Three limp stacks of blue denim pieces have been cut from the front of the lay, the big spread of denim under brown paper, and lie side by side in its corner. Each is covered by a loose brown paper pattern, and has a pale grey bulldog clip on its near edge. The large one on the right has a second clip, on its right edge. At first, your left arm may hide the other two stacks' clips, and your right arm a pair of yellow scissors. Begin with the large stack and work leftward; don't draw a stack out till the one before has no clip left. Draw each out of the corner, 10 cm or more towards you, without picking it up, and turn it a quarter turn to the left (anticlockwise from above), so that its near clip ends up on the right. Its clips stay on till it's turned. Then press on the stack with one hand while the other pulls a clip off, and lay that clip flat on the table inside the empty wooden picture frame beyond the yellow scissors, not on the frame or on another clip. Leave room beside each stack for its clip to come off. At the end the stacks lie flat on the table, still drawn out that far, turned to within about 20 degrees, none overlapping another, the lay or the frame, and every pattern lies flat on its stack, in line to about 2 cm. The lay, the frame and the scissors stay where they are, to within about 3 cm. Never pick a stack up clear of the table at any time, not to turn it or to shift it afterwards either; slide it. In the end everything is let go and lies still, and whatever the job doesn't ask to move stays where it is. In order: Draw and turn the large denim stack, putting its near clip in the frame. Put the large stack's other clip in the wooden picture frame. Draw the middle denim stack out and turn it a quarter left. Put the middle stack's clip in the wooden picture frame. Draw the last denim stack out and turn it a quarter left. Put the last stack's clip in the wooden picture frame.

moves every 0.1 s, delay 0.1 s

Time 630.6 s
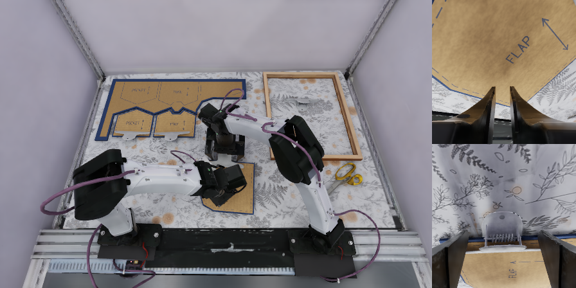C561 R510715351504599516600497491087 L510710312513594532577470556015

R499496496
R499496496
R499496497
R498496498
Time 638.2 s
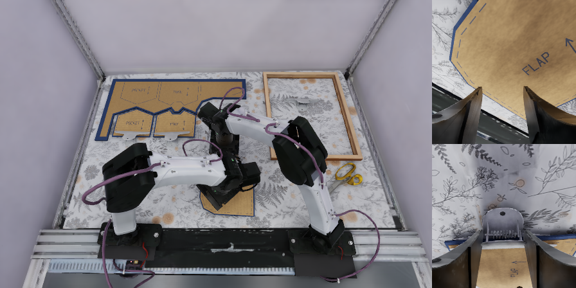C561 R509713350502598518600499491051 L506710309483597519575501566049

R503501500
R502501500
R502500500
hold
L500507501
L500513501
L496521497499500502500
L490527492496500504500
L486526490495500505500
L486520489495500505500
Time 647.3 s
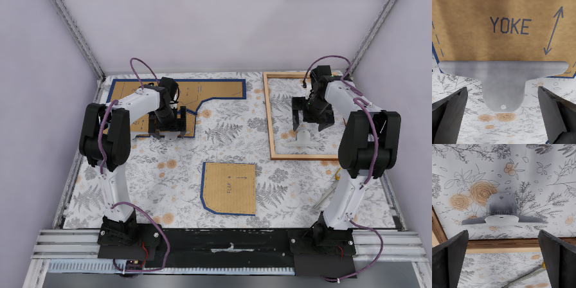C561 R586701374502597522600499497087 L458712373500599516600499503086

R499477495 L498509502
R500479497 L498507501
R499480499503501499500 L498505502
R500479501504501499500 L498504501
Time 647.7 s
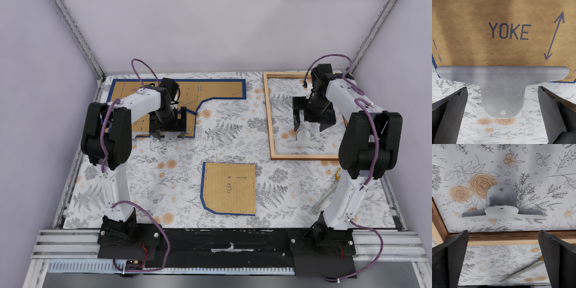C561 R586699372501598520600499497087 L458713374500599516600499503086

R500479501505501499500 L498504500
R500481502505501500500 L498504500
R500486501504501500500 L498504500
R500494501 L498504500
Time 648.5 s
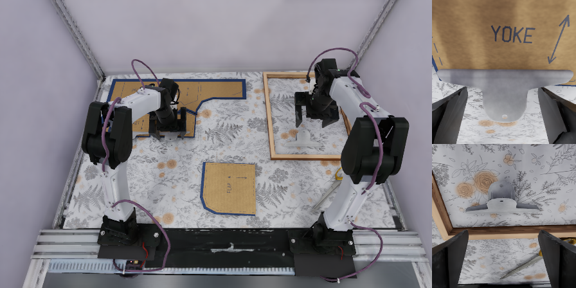C561 R586693373502597525600499497087 L457715374500599515600500503086

R500505499
R500505500
R500505500
R500505499
R500505499
R500505500 L502500500500500499460
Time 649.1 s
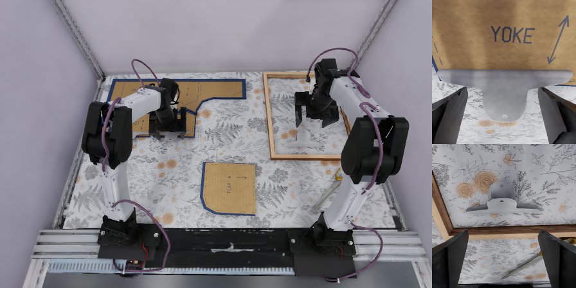C561 R586693373502597525600499496087 L457714374500599515600500503086

R500505499 L503500500500500499460
R500505500 L503499500500500499460
R500504499 L503500500500500500460
R500502500 L503500500500500500460
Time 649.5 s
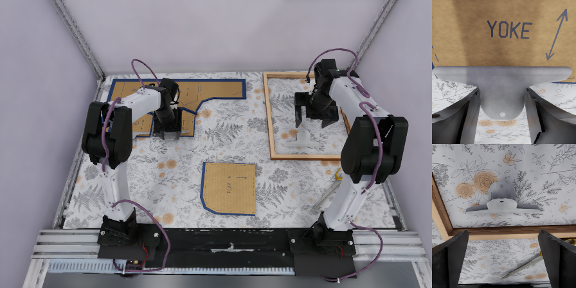C561 R586693373502597524600499496087 L457714374500599515600499503051

L503500500500500500460
L502495500
L502490500
L502488497
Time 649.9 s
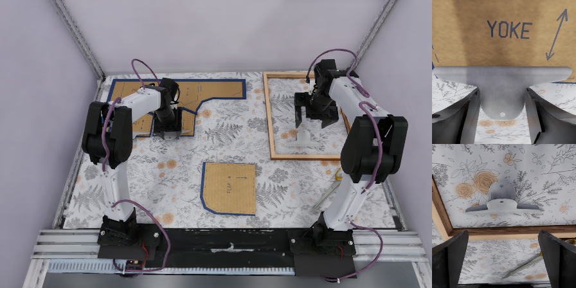C561 R586694373502597524600499496087 L457714374500599515600499503051

L501488493
L501491485
L502492478
L502492465
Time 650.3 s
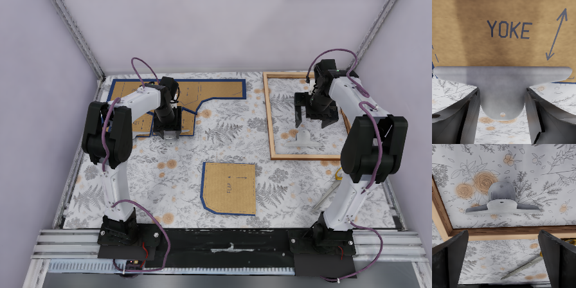C561 R586694373502597524600499496087 L457713374500599514600500503051

L504492457
L504492453503499499490
L503493452503498499490
L501495451504498499490
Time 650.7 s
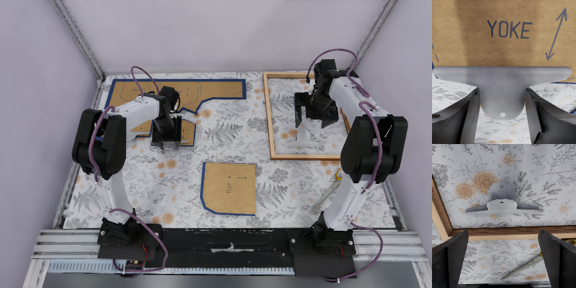C561 R586694373502597524600499496087 L458712360500599512600500501051

L499497451503497499490
L504498462503488499490
L509498475503479499490
L515500489503471500490
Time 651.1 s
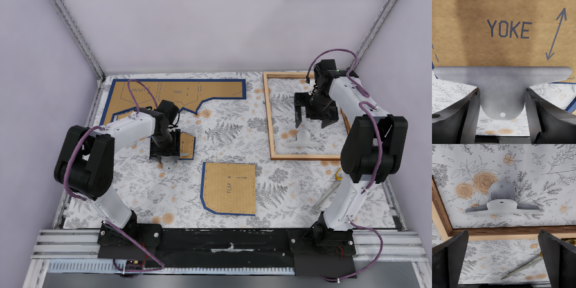C561 R586694373502597524600499496087 L458711347501599512600499502051

L515502493502466500490
L515502496501463500490
L514502498500461501490
R492499497501496501500 L513502501499460501490
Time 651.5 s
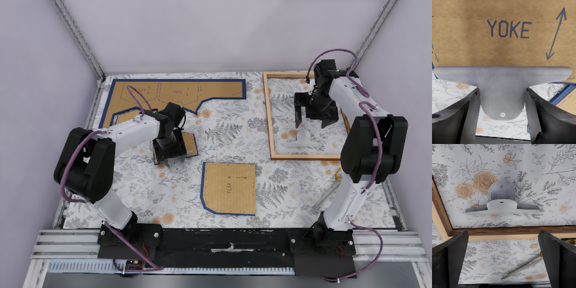C561 R586694373502597524600499496087 L464710345498599514595497531051

R484498494503493502500 L514501504499460501490
R463494487508484504500 L513500507500460501490
R444484483514476507500 L511499508500461502490
R429471482522469510500 L510499508500461502490
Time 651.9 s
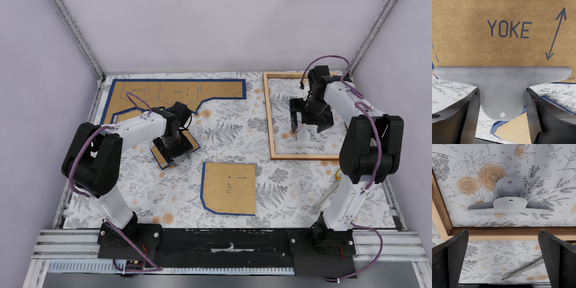C561 R581699368499598521600500502087 L469711348494599512579497562051

R422463486527466513500 L509500509499461502490
R421464488528465514500 L507500509499461502490
R421469487526465514500 L505500510499461502490
R420473486525465514500 L503500510499463503490
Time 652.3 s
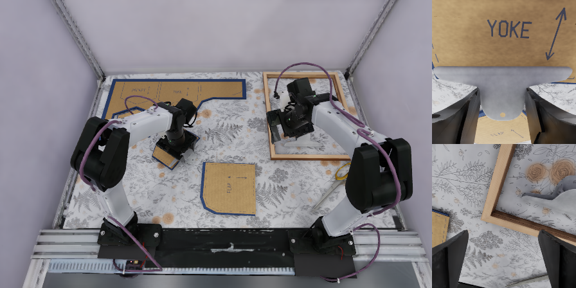C561 R558693358480592534594507534087 L473711352492599510553496585051

R419473485525464514500 L502500509498465503490
R420471486525465515500 L500500507498469503490
R421468486526465516500 L498501505498473503490
R430469490524470515500 L496503501498480503490
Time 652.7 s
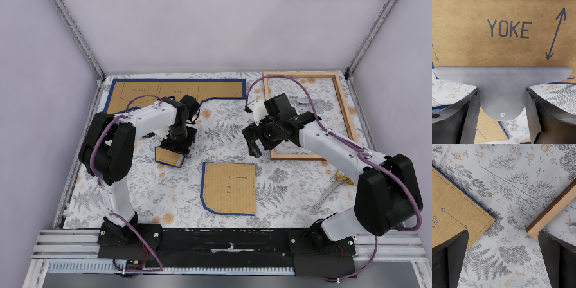C561 R535691349458583538575508565087 L475711357489599506525496597051

R438470491522473514500 L496506499498485503490
R454471497518480512500 L496508497498490502490
R466473500515485510500 L496510495498494502490
R479476503511490508500 L496508495499496502490
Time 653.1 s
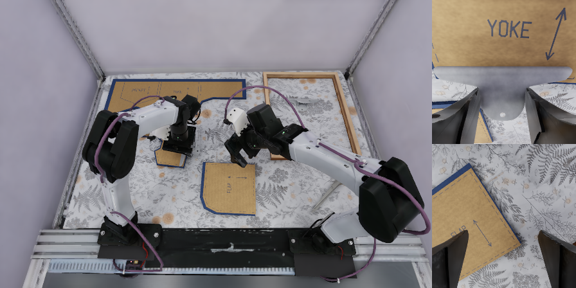C561 R520689344443574536558505582087 L475712358488599505513497599051

R487479503509493506500 L497506495499497502490
R491482503507495506500 L496506494498498502490
R493483503507496505500 L495506493498498502490
R493483502506496505500 L495506493498498502490
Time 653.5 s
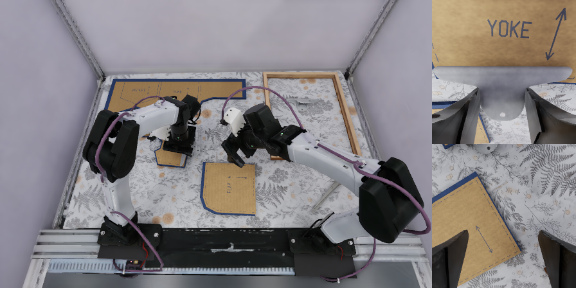C561 R517687345439570536553503584087 L475713358488599505511497599051

R494483502506496505500 L496505493498498502490
R494484502505497504500 L496505493498499502490
R495486501504498504500 L496505494
R497492501503499502500 L496504495
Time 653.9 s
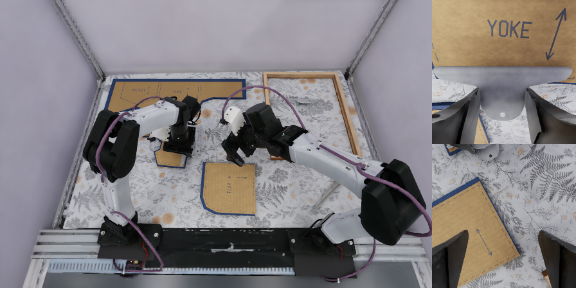C561 R516684345436567537551501586087 L474713358488599504509497600051

R498497501 L497502497
L498501498
hold
hold
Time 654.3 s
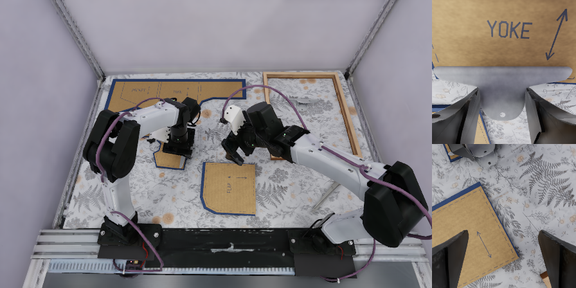C561 R515682345434565538550500586087 L474714357487599503509498600051

hold
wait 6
L499499500500500500519
L499499500500500500519
L500499500500500500518
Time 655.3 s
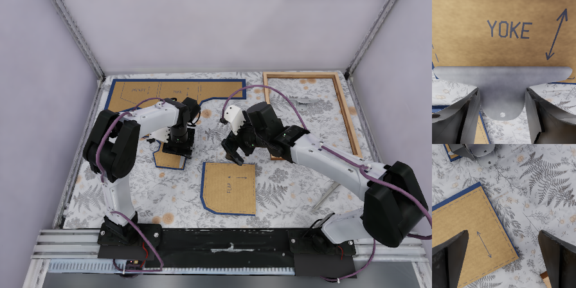C561 R515682345434565538550500586087 L474714357486599503509498600059

hold
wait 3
L500494500
L500489500
R494504502499497499500 L496477501500500497500
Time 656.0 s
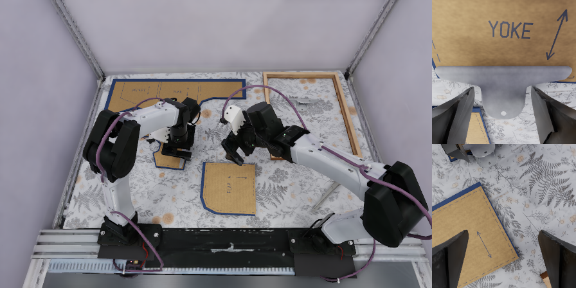C561 R515682345434565538550500586087 L473714356486599502509499600069

R487506504499494499500 L493464503500500495500
R469513508499487499500 L481465506500500486500
R452514512500479499500 L470471509500500477500
R438514515501473500500 L464486507499501473500
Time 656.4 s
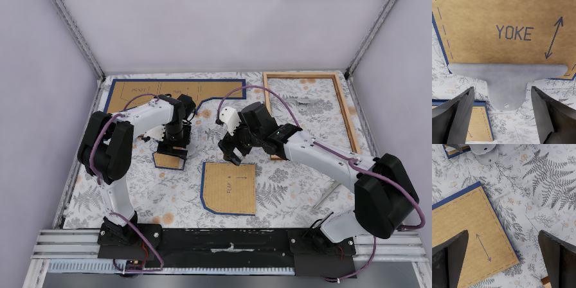C561 R513686346435568535548501588087 L471710356487599500508501600069

R432515515501469501500 L467500502498503472500
R436515513501471502500 L487509502500506477500
R442516509500473502500 L502511504503508482500
R455515504499480502500 L512508507505508488500
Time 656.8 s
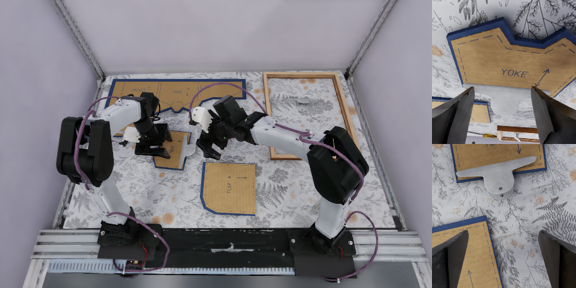C561 R491694353430569517524500597087 L454709356508600495502504600069

R464514501499486501500 L514507507505506491500
R477509498499492501500 L511505507504504494500
R484504497499494502500 L508504506503503495500
R490499497499496502500 L508502505502502495500
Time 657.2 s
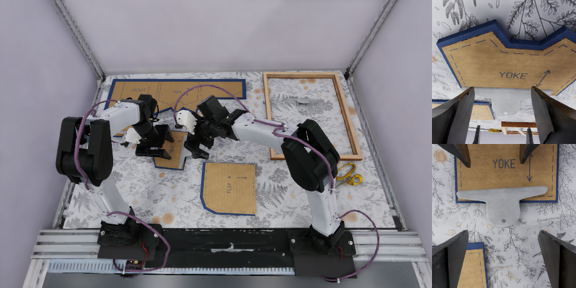C561 R481700354429570509513501599087 L455711356513599498506501600069

R493496499499497502500 L507502504501502495500
R494495500499497503500 L507501504501502496500
R495496499499497502500 L507501504501502496500
R496497498499497502500 L506501503501502496500
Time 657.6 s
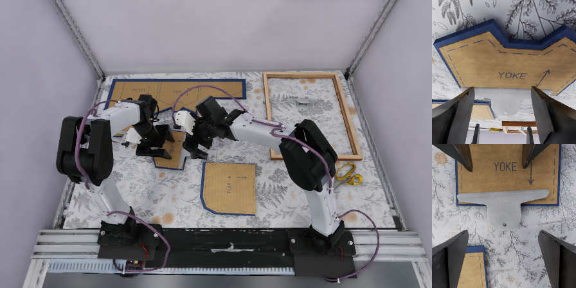C561 R480700354428569508512501599087 L456712357514599498507501600069

R496497498499497502500 L505499504502501497500
R496498498499497502500 L503499503
R498498498499497501500 L501499502
hold
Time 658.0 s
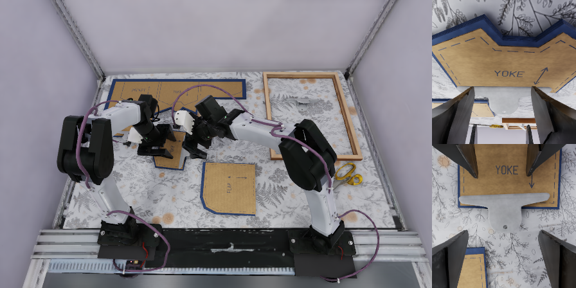C561 R479700354427568507510501599087 L457712358517598499508500600069

hold
hold
hold
hold
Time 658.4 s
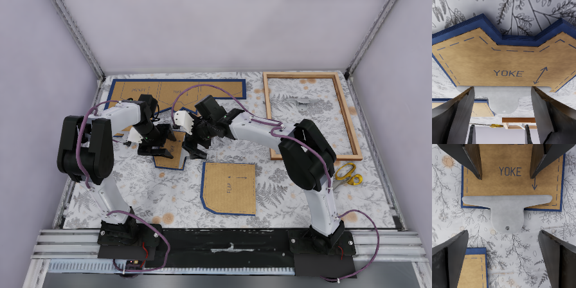C561 R479699354427568505509502600087 L458712358518598499508500600069

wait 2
R497503503 L500503499
R494505504 L500506499
R491515505500499500500 L500508499
R490523505 L500508500
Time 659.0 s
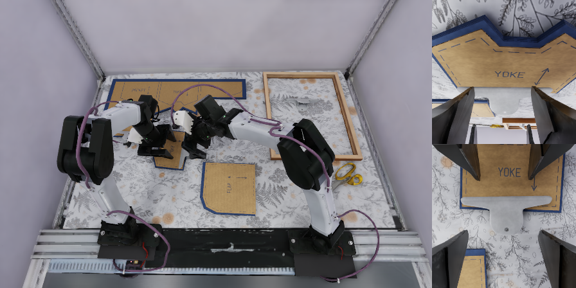C561 R478700354427568505508502600087 L457712357518598499508500600069

R490529503 L500506501
R489530502 L500505501
R490521502503499503500 L500504500
R491515501503499503500 L499504499
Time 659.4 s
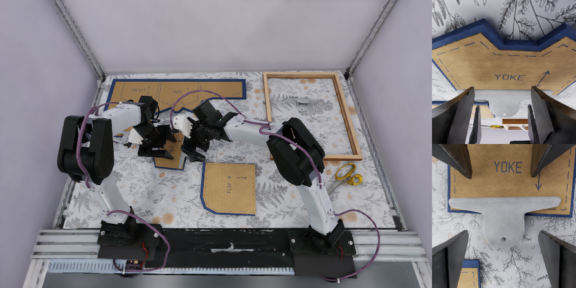C561 R477709355429570503508504600087 L457713357518598499508499600069

R493510499502500502500 L499504499
R494508497 L500502499
R493507496
R492504496
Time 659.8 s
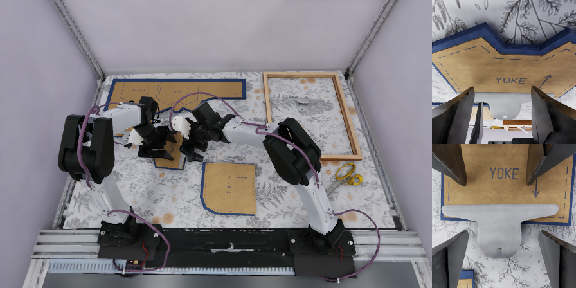C561 R475711356427568504508502600087 L457714357518598498508500600069

R493502497
R494500499
R495498500
R496498501
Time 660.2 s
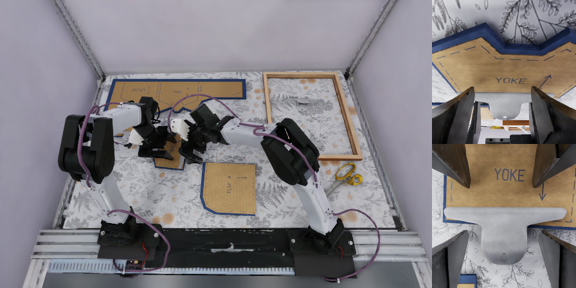C561 R474712355427569503507503600087 L457714357517598498508500600069

R496498501
R496498501
R497499500
R498500501
R499500502
R500500503
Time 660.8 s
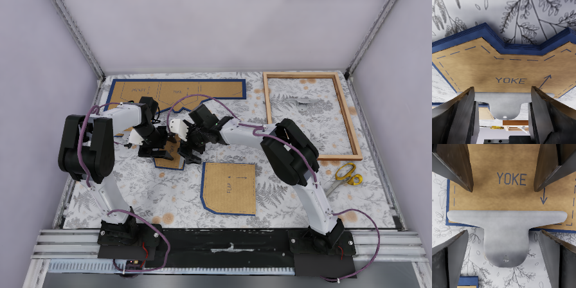C561 R473712355427568503507503600087 L457714357517598498508500600069

R500501503
R501501502
hold
hold
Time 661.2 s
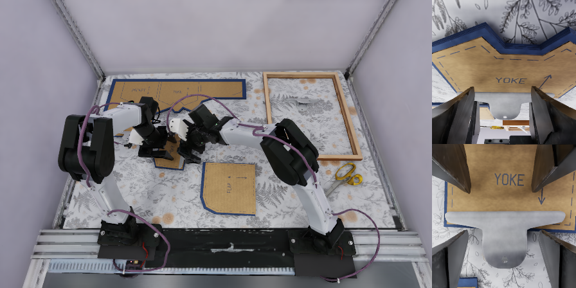C561 R473712355427568504508502600087 L458714357517598498509500600069

hold
hold
R500500500500499500460 L500502501
R500500501500499500460 L500505501
R500500501500499500460 L494512497498500503500
